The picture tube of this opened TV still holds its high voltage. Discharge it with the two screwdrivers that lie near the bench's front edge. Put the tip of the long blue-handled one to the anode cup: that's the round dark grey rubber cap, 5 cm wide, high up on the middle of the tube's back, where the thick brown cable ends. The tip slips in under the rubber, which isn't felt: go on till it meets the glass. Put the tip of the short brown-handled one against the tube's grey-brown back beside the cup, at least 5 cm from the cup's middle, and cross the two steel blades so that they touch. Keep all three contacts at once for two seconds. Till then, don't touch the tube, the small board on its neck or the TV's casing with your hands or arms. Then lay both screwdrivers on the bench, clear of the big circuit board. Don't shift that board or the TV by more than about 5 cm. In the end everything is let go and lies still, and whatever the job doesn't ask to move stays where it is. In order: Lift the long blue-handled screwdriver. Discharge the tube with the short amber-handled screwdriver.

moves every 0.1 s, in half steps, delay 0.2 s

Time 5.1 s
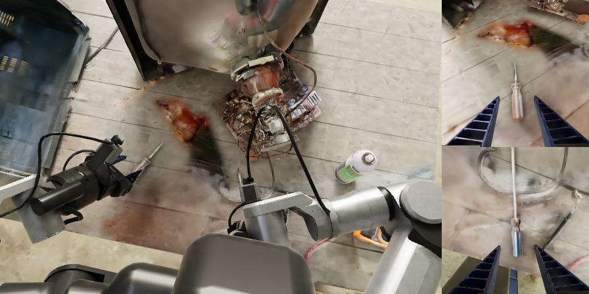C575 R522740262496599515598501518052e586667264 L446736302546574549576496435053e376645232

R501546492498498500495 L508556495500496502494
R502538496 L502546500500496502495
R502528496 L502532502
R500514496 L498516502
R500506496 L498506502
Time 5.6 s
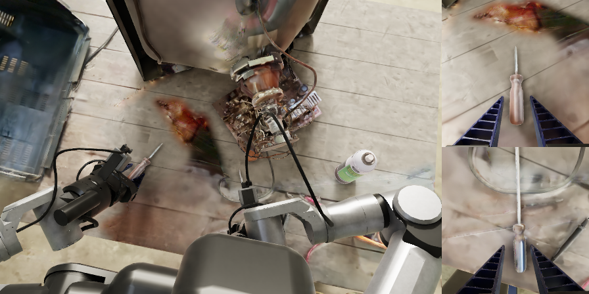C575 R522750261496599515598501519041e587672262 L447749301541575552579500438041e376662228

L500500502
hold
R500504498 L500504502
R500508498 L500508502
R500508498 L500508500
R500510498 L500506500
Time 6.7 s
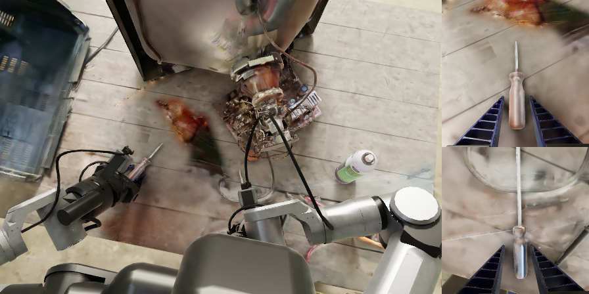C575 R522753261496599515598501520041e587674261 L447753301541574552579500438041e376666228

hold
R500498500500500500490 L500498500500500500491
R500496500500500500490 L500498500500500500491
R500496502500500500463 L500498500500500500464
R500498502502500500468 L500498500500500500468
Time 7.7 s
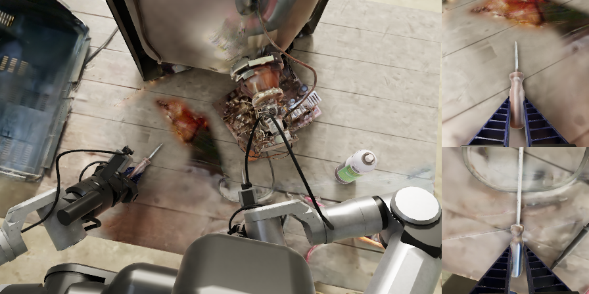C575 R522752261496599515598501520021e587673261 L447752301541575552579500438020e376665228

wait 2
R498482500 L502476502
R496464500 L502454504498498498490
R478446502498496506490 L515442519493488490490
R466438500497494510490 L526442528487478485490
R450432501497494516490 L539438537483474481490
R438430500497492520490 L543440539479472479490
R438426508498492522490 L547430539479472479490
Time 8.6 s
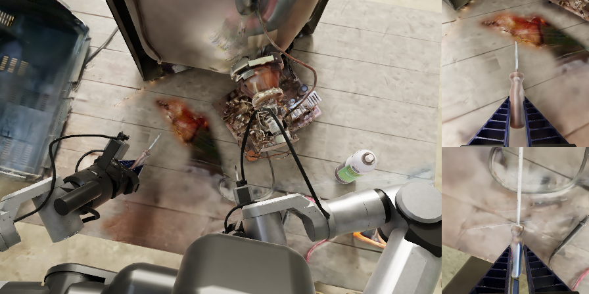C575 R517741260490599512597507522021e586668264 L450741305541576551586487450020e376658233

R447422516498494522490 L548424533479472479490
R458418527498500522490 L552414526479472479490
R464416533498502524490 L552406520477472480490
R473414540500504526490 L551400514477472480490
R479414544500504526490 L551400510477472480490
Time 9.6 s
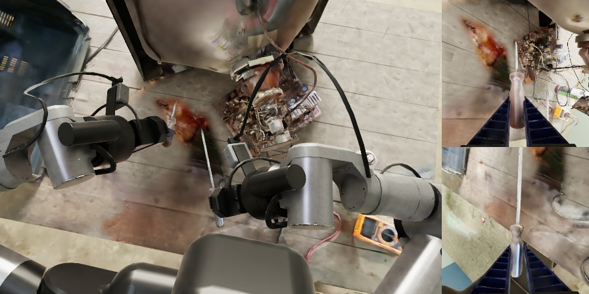C575 R499698273446584506583551523021e595660260 L476698311547581536581444519020e385653261

R515436547494506534490 L549410513479468479490
R519438549494508534490 L549404517479468481490
R525438548494510534490 L548398523481468481490
R529438546497510536490 L552392528483468481490
R531438548497510536490 L552392532481466481490
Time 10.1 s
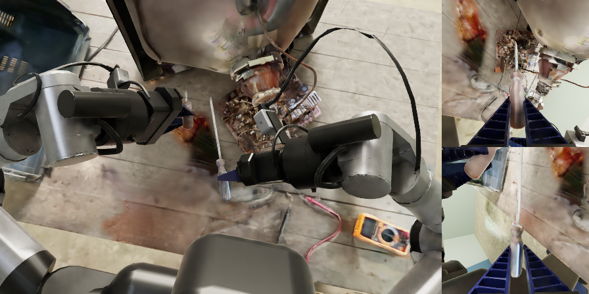C575 R502681285423563506563576517021e603665251 L488675314551580533558440555020e396648275

R535444546496508534490 L557394540481466479490
R535446544496508534490 L559400548481466479490
R539452547494510534490 L564414558481466479490
R542456551495510536490 L569426565480466477490
R528472558496506524490 L561452564483470483490
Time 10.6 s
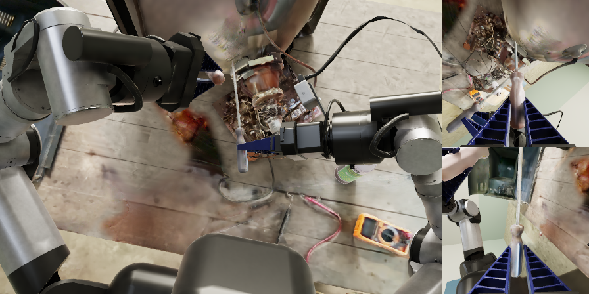C575 R511665296407536511537592512021e605672246 L503648324554576536525445580020e415637286

R516488563497504512490 L552468558487472487490e559468508
R506492552 L539482547489478489490e542474503
R501496542 L529488540491482493490
R500498528 L520494529494488496490
R499498518 L515494517498494498490
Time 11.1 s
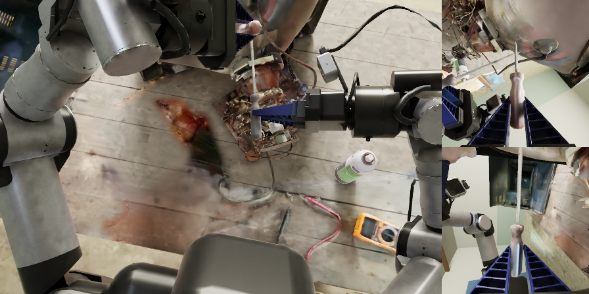C575 R516660310403521514522597508021e601675249 L516639339555574539496455589020e431630290

R501500508 L507498510
L504498502
hold
hold
hold
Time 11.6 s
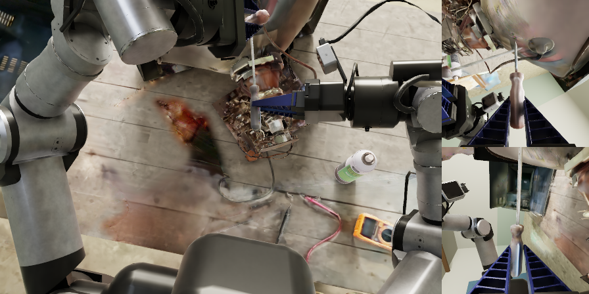C575 R516660313403521514522597508021e599673252 L518638342554574540492457590020e435629290

hold
L502504500
R500498500 L504506498
L504510498
L504508498
L502508498
L504508498
R500498500 L502510498
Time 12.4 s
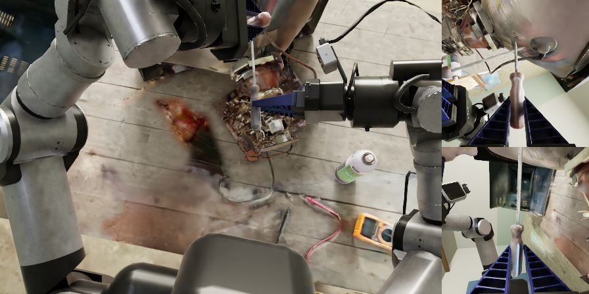C575 R516660313403521514522597508021e599673252 L519639342554574540491457590020e435629290

L502510498
L500510500
R500498500 L498510502
L496510504
L496508504
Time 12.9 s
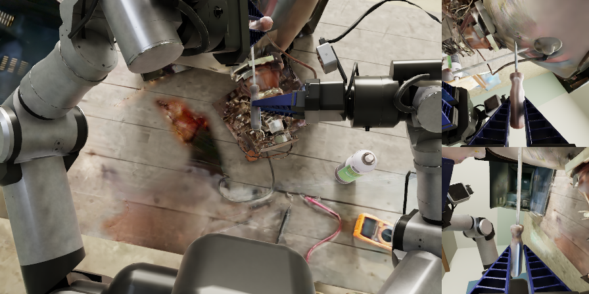C575 R516659313403521514522597508021e599673252 L520641341554574540492457590020e434630291

R500498500 L496508504
R502498498 L496508504
R502498498 L496506502
L496506502
L496508504
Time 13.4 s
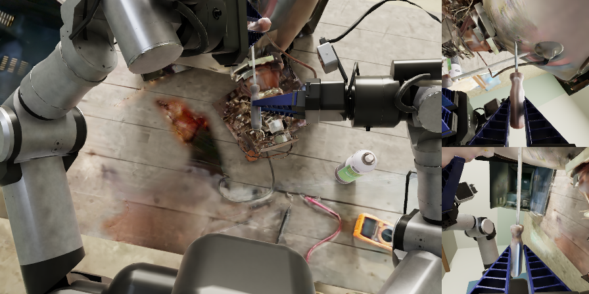C575 R516659313403521514522597508021e599673252 L520643342554574540491457590020e433632291

L498506504
L498506504
L496508504
L496508502
L496506502
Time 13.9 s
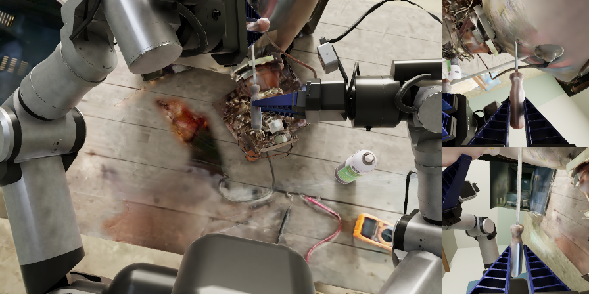C575 R516659313403521514522597508021e599673252 L520644343554574540491457590020e433632291

L498508504
L496506504
L496508504
L494510506
L500500500
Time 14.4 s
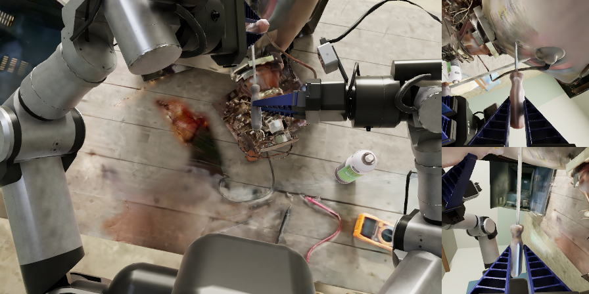C575 R516659313403521514522597508021e599673252 L519645343554574540492457590020e432633291

L500500500500500500490
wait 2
L498502502
L498504504
L498504504
L498504502
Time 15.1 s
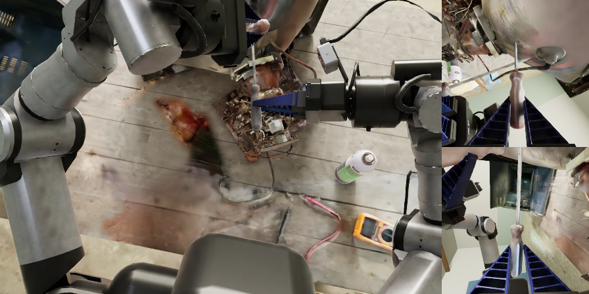C575 R516659313403521514522597508021e599673252 L520646343555573540492457590020e432634291

L498504502
L496504504
L496504504
L496502502
L496502502
L498502502
L498502502
L498502502
L498502502
L498502502
R498500502 L498502502
R494500506 L498502502
R492500507 L498502502
R492500507 L498502502
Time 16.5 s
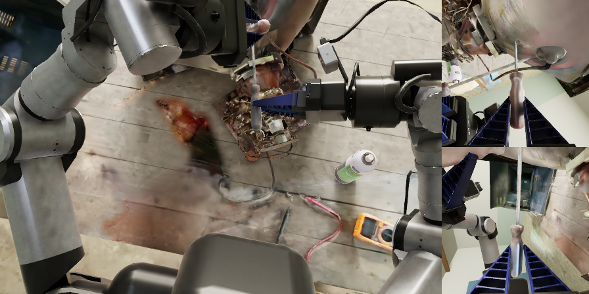C575 R516659313403521514522597508021e599673252 L520646343555573540492457590020e432634291

R493500509 L498502502
R493500511 L498502502
R495500510 L498502502
R497500510 L498502502
R498498506 L498502502
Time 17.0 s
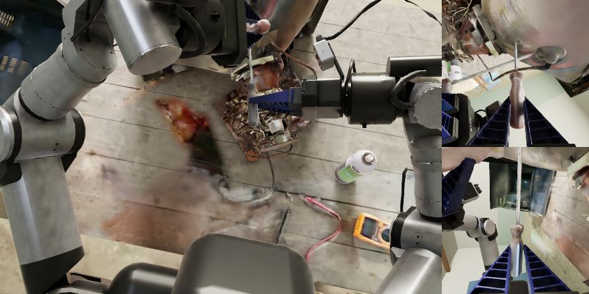C575 R515659314403521514522597508021e598673253 L520646343555573540492457590020e432634291

R496498506 L498502502
R497500510 L498502502
R497500508 L498502502
R496500506 L498502502
R497500508 L498502502
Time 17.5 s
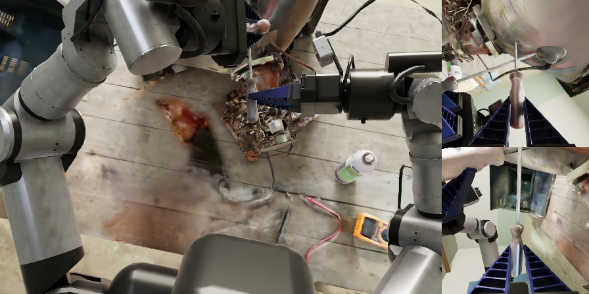C575 R514659316403521514522597508021e596672255 L520646343555573540492457590020e432634291

R497500508 L498502502
R497500508 L498502502
R497500510 L498502502
R499500508 L498502502
R499500508 L498502502
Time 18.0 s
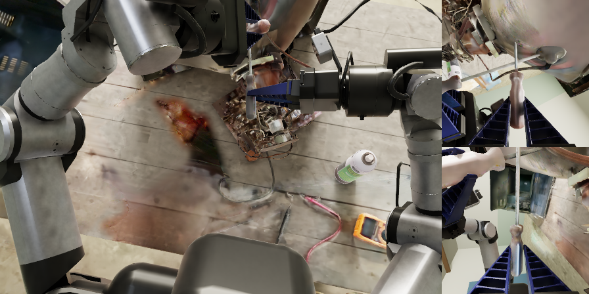C575 R514659318403521514522597508021e595671256 L520646343555573540492457590020e432634291

R497500510 L498502502
R497500508 L498502502
R496502506 L498502502
R494502506 L498502502
R494502504 L498502502
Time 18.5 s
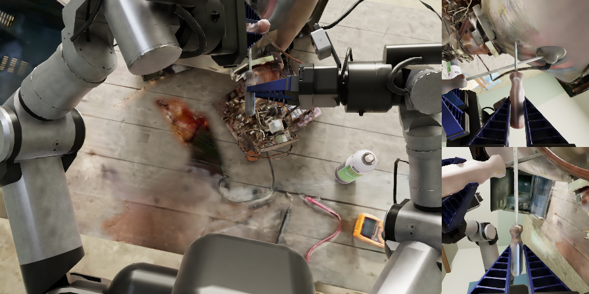C575 R513659320403521514522597508021e594671257 L520646343555573540492457590020e432634291

R496500502 L498502502
L498502502
L498502502
L498502502
L498502502
L498502502
L498502502
R498502504 L498502502
R496504506 L498502502
R498506504 L498502502
R498506504 L498502502
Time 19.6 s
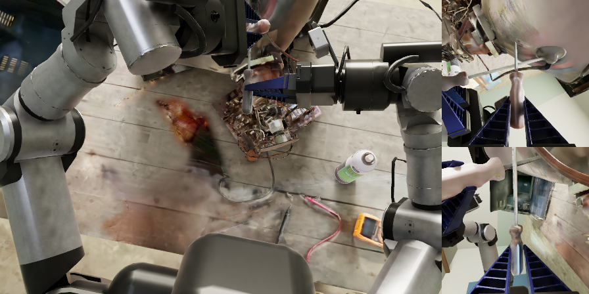C575 R512659321403521514522597508021e593671258 L520646343555573540492457590020e432634291

R498508506 L498502502
R500500500 L498502502
R500500500 L498502502
L498502502
L498502502
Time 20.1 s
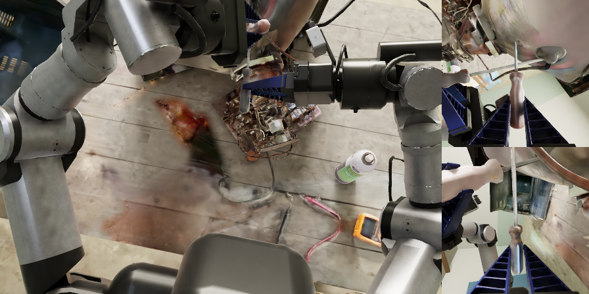C575 R512660321403521514522597508021e593671259 L520646343555573540492457590020e432634291

L498502502
R500502502 L498502502
L498502502
L498502502
L498502502
L498502502
L498502502
L498502502
L498502502
L498502502
R498502502 L498502502
R494500502 L498502502
R496500500 L498502502
L498502502
L498502502
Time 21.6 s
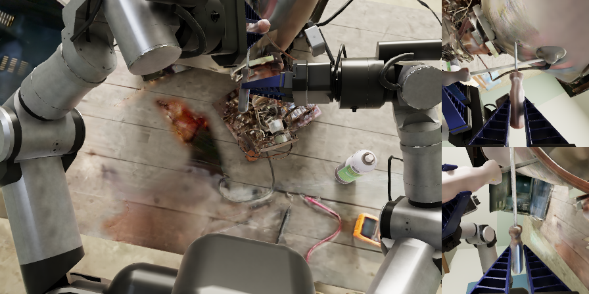C575 R511660322403521514523597508021e592671259 L520646343555573540492457590020e432634291

L498502502
L498502502
L498502502
L498502502
L498502502
L498502502
R498500500 L498502502
L498502502
L498502502
L498502502
L498502502
L498502502
L498502502
L498502502
L498502502
R498506502 L498502502
R496510502 L498502502
R494510502 L498502502
R496510504 L498502502
R498506502 L498502502
R500504502 L498502502
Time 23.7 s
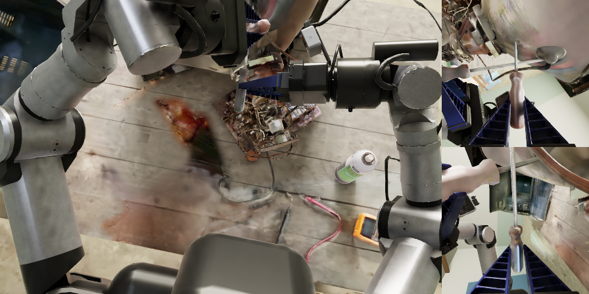C575 R510661322403521514522597509021e592671259 L520646343555573540492457590020e432634291

R502504502 L498502502
R502504502 L498502502
L498502502
L498502502
L498502502
L498502502
L498502502
L498502502
L498502502
L498502502
R499502486 L498502502
R500504472 L498502502
R495502450 L498502502
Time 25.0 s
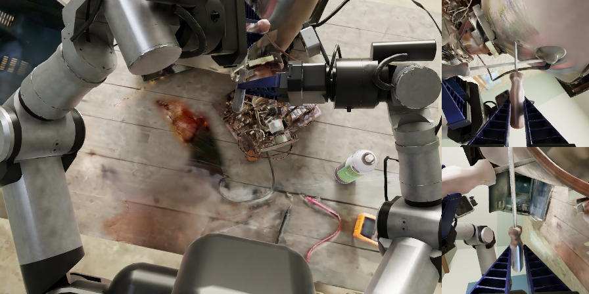C575 R510662322403521514522597508021e592672258 L520646343555573540492457590020e432634291

R490500437 L498502502
R487500433 L498502502
R487500435 L498502502
R490500447 L498502502
R493500458 L498502502
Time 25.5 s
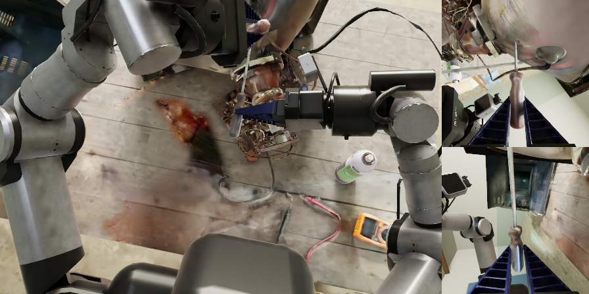C575 R508664309403521514523597507021e598677250 L520646343555573540492457590020e432634291

R488494475 L498502502
R481490485 L498502502
R476490494 L498502502
R474488496 L498502502
R484488497 L498502502
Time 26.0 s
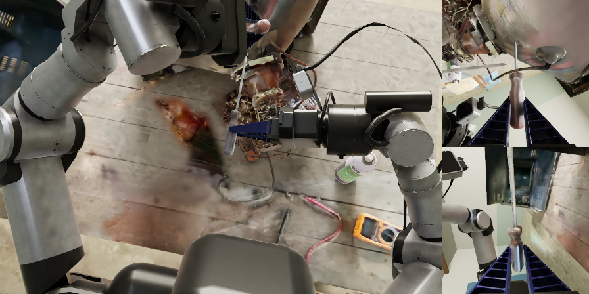C575 R505664302403521515523597507021e601680246 L520646343555573540492457590020e432634291

R494490496 L498502502
R498494496 L498502502
R498494496 L498502502
R498494496 L498502502
R498494498 L498502502
R498496498 L498502502
L498502502
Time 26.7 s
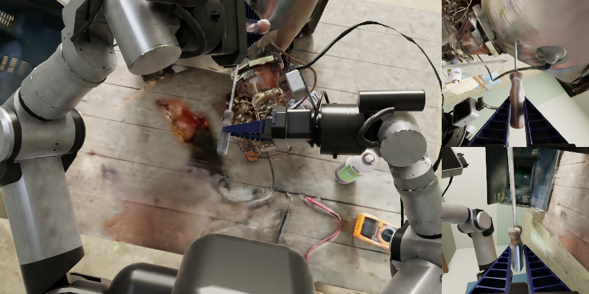C575 R503663302403521514523597508021e600679248 L520646343555573540492457590020e432634291

L498502502
L498502502
L498502502
R501498514 L498502502
R504498528 L498502502
R509498545 L498502502
R512498555 L498502502
R514498555 L498502502
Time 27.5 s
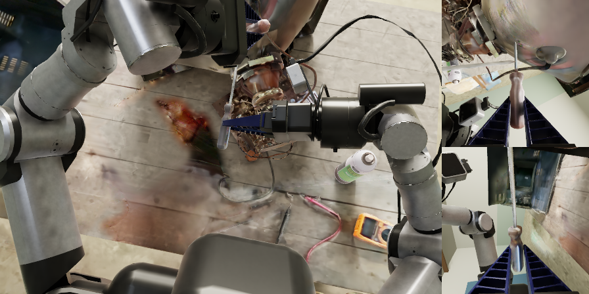C575 R503662306403521514522597509021e598678250 L520646343555573540492457590020e432634291

R516498551 L498502502
R515500541 L498502502
R512500531 L498502502
R509500519 L498502502
R507502512 L498502502
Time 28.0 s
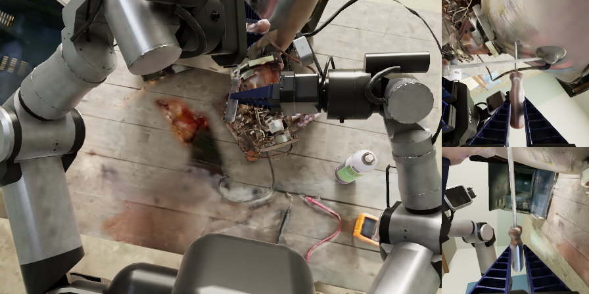C575 R506662318403521514522597509021e593674257 L520646343555573540492457590020e432634291

R504502506 L498502502
R504502506 L498502502
R504502506 L498502502
R504502504 L498502502
R504504502 L498502502
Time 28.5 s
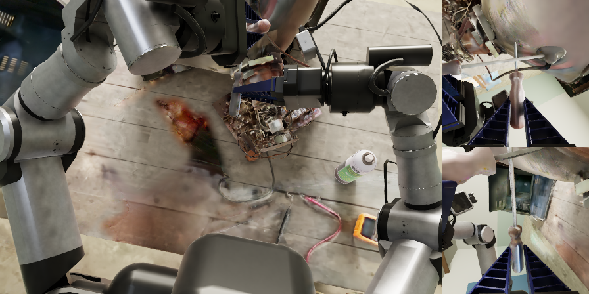C575 R508662321403521514522597508021e592673258 L520646343555573540492457590020e432634291

R502504502 L498502502
R502504502 L498502502
R502504502 L498502502
R502504502 L498502502
R502502502 L498502502
L498502502
L498502502
L498502502
L498502502
L498502502
L498502502
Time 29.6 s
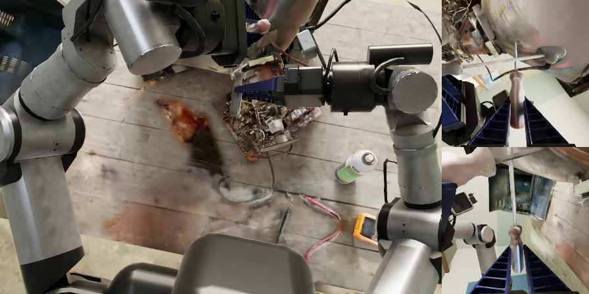C575 R508662321403521514522597508021e592673258 L520646343555573540492457590020e432634291

L498502502
L498502502
L498502502
L498502502
L498502502
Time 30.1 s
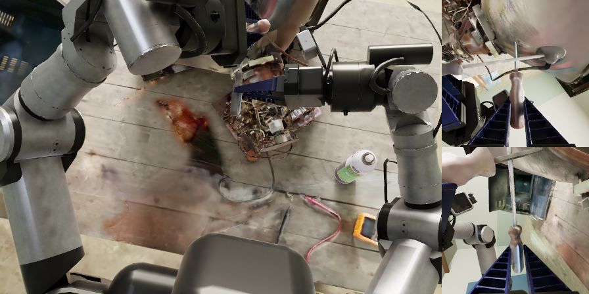C575 R508662321403521514522597508021e592673258 L520646343555573540492457590020e432634291

L498502502
L498502502
L498502502
L498502502
L498502502
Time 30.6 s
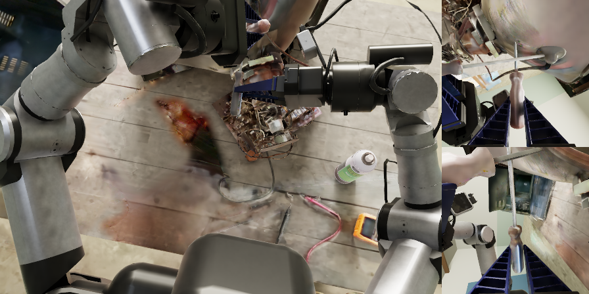C575 R508662321403521514522597508021e592673258 L520646343555573540492457590020e432634291

L498502502
L498502502
L498502502
L498502502
L498502502
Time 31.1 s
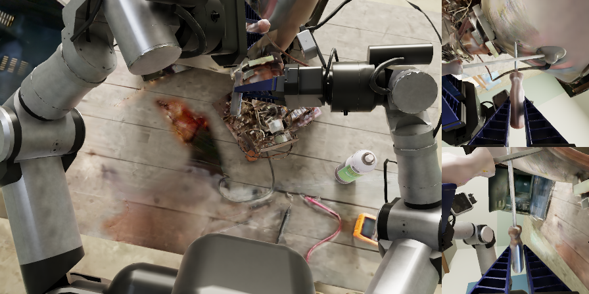C575 R508662321403521514522597508021e592672258 L520646343555573540492457590020e432634291

L498502502
L498502502
L498502502
L498502502
L498502502
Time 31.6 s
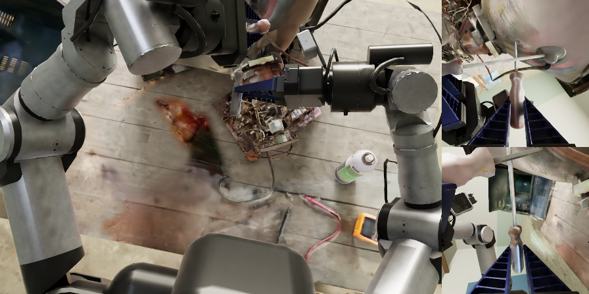C575 R508662321403521514522597508021e592673258 L520646343555573540492457590020e432634291

L498502502
R497500488 L498500502
R494500476 L500498500
R491500453 L500494498
R486496437 L502490496
R482500417504496500490 L505484492
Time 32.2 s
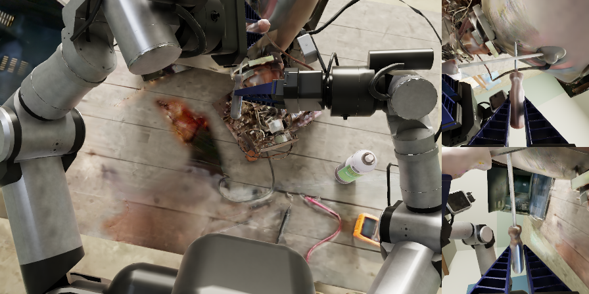C575 R508662318404522515523597507021e594674256 L520646343555573540492457590020e432633291

R481504401504494496490 L509480487
R478524411502490478490 L513476483
R473542430501488464490 L515472479
R474550438503488460490 L506476466502510500490
R476552440503488458490 L497482454506518502490
